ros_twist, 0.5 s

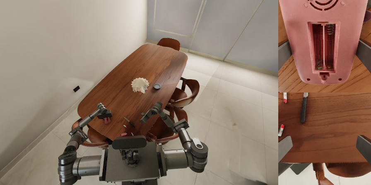R 430 -97 179, 26 29 -92, 74 -67 0, 79. L 525 328 36, 0 0 -100, 14 -99 0, 67. Camera -106 -49 1295, 62 -2 -78, -6 -100 -3

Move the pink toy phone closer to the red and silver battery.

right_twist: {linear: {x: 0.000, y: 0.000, z: 0.000}, angular: {x: 0.00, y: 0.00, z: 0.00}}
right_gripper: {position: 0.080}
left_twist: {linear: {x: -0.016, y: -0.055, z: -0.011}, angular: {x: 0.00, y: 0.00, z: 0.00}}
left_gripper: {position: 0.063}
